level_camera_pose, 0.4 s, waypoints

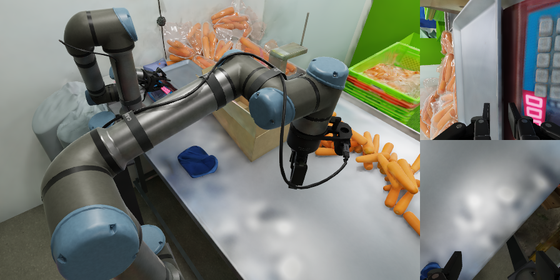R 220 590 493, 0 100 0, -23 -1 -97, 88. L -234 858 1370, 70 52 50, -42 85 -30, 27. Camera 991, 0 69 73, 100 0 0
R555647373500600500477499403088 L442714592570552550458585470027

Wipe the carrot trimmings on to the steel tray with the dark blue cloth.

R555647373500600500477500403087 L431700585570552550458586470087
